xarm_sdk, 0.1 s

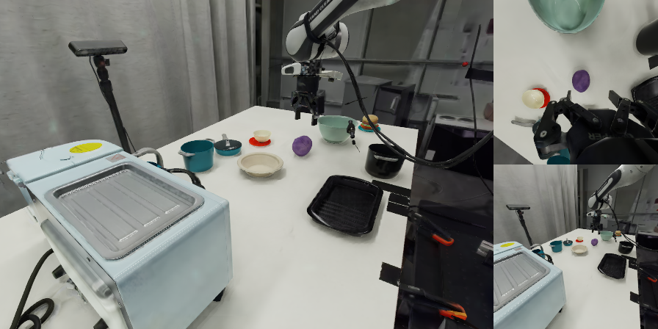R 594 -325 132, -4 -1 -100, -88 48 3, 88. Camera 294 533 427, 48 -74 -47, -84 -54 -2
arm.set_servo_cartesian([594.4, -324.8, 132.3, 178.1, -1.7, -118.7])
arm.set_gripper_position(850)

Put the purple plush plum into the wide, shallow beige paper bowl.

arm.set_servo_cartesian([603.6, -327.0, 126.6, 179.9, 0.0, -118.3])
arm.set_gripper_position(847)
